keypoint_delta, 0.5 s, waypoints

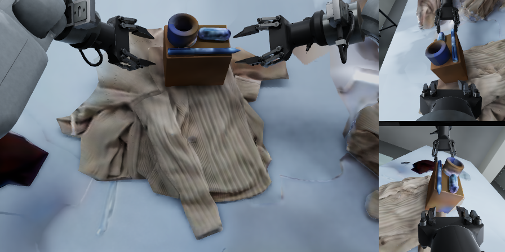R 40 661 476, -87 47 14, -3 -34 94, 59. L -153 623 460, 49 82 30, 2 34 -94, 59. Camera 855, -10 91 40, 99 11 0

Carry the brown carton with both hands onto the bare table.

R479496496500499503500502494 L521508500503497501504502493
